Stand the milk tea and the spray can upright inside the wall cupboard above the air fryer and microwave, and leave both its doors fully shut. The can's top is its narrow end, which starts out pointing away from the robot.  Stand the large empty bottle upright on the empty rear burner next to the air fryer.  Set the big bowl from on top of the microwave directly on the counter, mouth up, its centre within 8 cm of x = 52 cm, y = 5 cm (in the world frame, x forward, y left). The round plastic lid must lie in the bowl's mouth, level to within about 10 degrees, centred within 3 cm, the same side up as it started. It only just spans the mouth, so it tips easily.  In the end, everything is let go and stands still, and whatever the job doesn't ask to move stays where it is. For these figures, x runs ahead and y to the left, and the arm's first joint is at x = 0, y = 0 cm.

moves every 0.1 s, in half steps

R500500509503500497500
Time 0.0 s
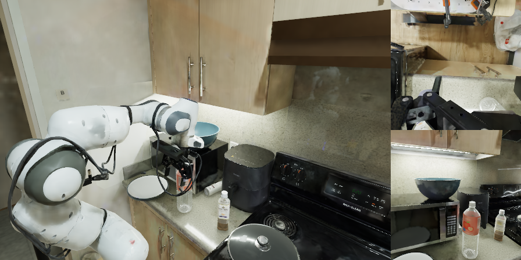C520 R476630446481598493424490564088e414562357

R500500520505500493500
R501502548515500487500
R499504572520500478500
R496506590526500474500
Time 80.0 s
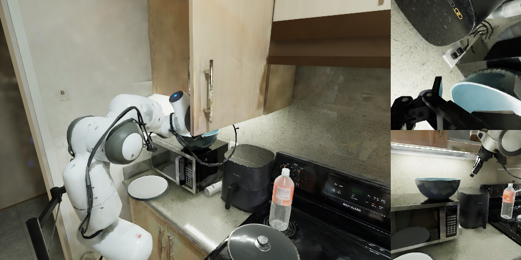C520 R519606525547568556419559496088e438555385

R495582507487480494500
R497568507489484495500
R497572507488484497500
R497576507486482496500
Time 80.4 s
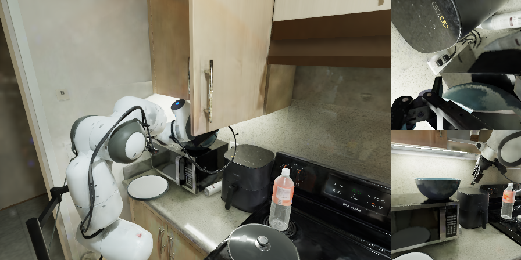C520 R518618524543572554421559484088e439555387

R497584507486480496500
R499568508491482496500
R498572510489482495500
R498576510489482495500
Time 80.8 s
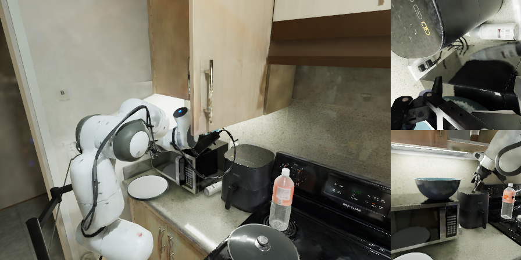C520 R517630524540576551424559472088e441556390

R496584509487480494500
R498568510491484496500
R499570513492482494500
R501574513490482493500
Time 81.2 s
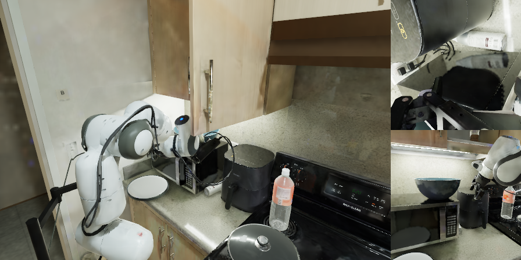C520 R516642523537579549429558461088e443556395

R499584513491478492500
R501564513494484493500
R502568516495482491500
R503570519495480491500
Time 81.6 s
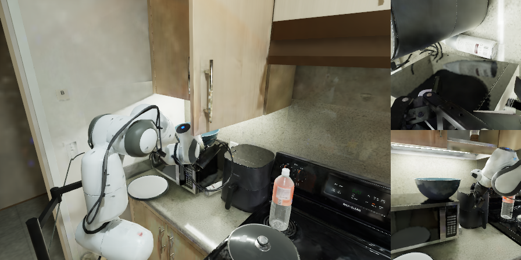C520 R515653524535581548435557451088e445558400

R502578521494478489500
R503588523495476487491
R504594526498476484491
R506590527498474484494
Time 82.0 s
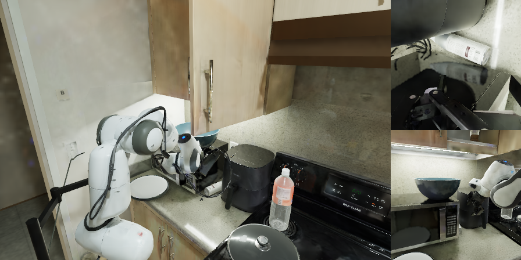C520 R514666525533581549444559442079e448560408

R508590527502472481490
R508588532504472482490
R511582531504472482491
R508574532505474483489
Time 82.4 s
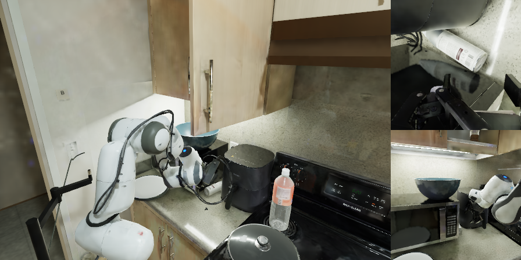C520 R514680527532578554456563436067e452565418

R507560534505476483489
R508546536507478484491
R508536536506482485500
R507528534506484487500
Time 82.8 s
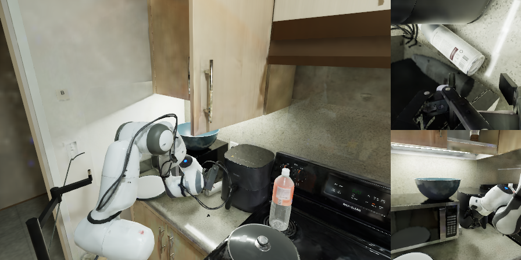C520 R514688529531575558466566433057e454570426

R508522532505486489500
R508510527504490491500
R506508527503490493500
R507508525505490493500
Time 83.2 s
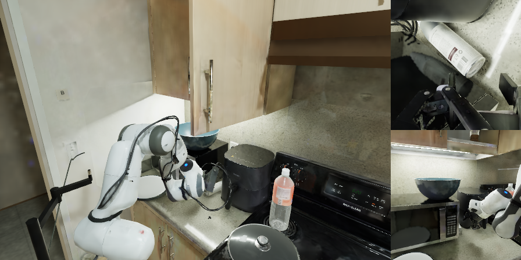C520 R515691530531574560470568433057e455573430

R504510526506490492500
R507514525506490492500
R506512522503490493500
R506506522502492495500
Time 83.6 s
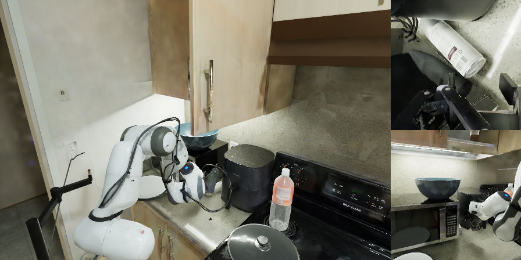C520 R515693531531572562473569433057e456575432

R504498521502494495500
R505494519504496495500
R504494517503496497500
R502496516
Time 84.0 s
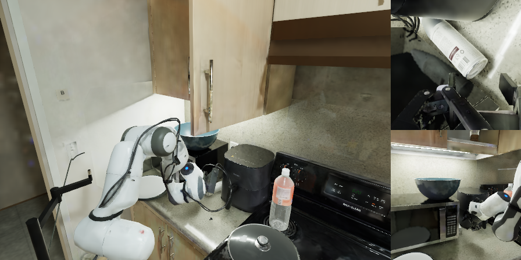C520 R515693532531572563475570433057e456576433

R501498513
R500498511
R499500506
hold
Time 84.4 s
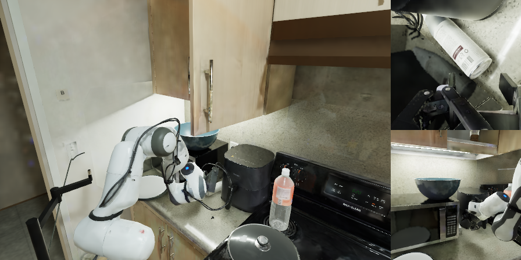C520 R516693534531571564476570433057e456577434

hold
hold
hold
hold
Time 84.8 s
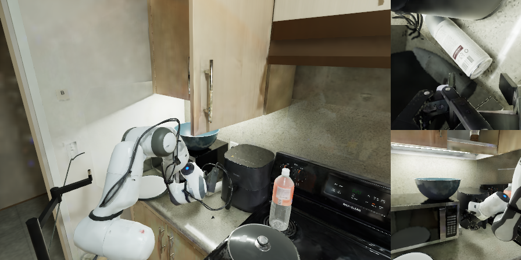C520 R516693534531571564476570433057e456577434

R501504503
R503508508
R508524521
R514538532
R519554546
R522564555
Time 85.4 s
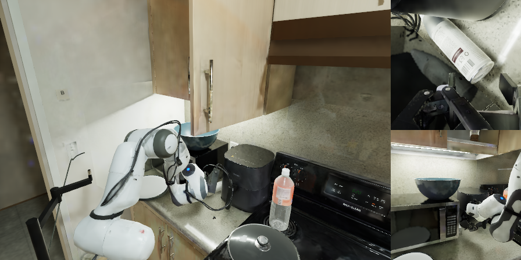C520 R517697537531571563476570433057e457581438

R519566552
R519564546
R515556531
R512548523
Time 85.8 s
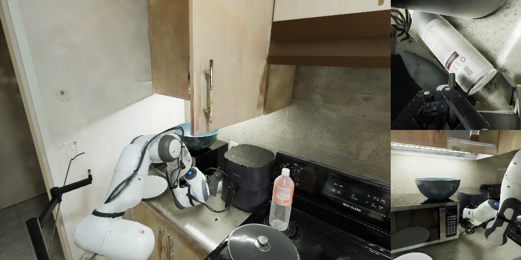C520 R519706542530572563477570432057e459589444

R509536515
R507526510
R507518505
R504518500
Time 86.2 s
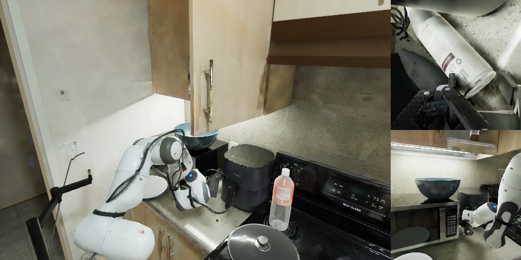C520 R519708544530570564477571433058e460592446

R501518494
R495518487497504503500
R484518471492504503500e506484485
R471516457489502506500e501472478
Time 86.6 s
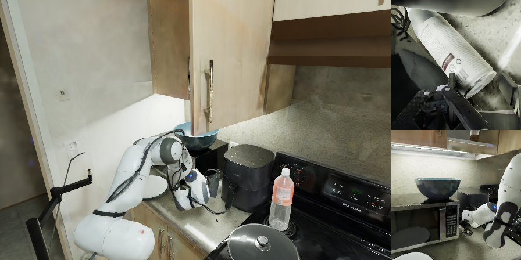C520 R519708544530570565477571434058e459592446

R454516436484500506500
R441514415479500508500
R430514400474498508500
R422514394472498509500
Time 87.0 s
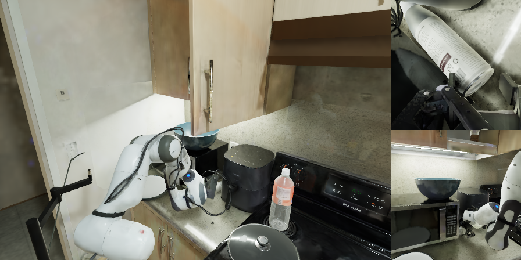C520 R514708539529573562475568432058e458588443

R420512388470498509500
R419512386468498508500
R419512386468496508500
R420512384468496508500
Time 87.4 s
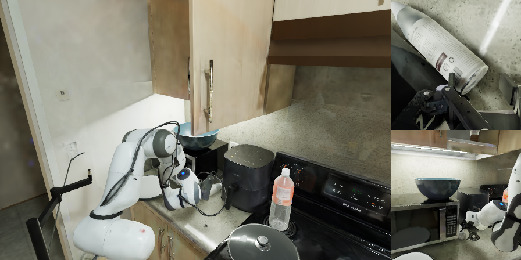C520 R505708529526579556473562426058e454580438

R422512383468496508500
R424512384470496509500
R430500391472502509500
R438488398475508511500
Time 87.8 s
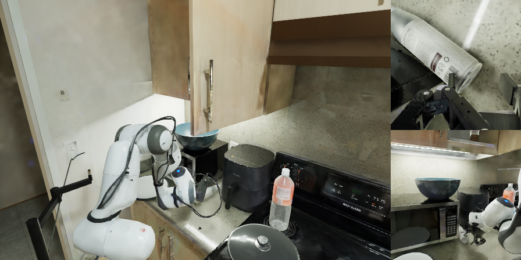C520 R498707519523584549471554421058e451573431

R453468418482522516500
R466448437489534519500
R479438458496544524500
R484434471500548526500
